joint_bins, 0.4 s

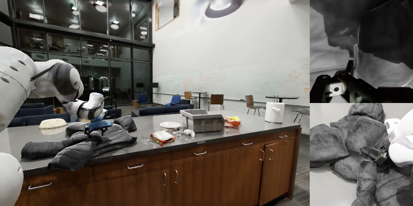R joints 35 47 -3 -79 23 147 -42, 677 468 58, 21 34 -92, -86 51 0, 84. Camera 14 -335 421, 89 43 -13, 44 -90 0

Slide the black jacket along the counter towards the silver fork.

128 131 128 131 128 128 128 254
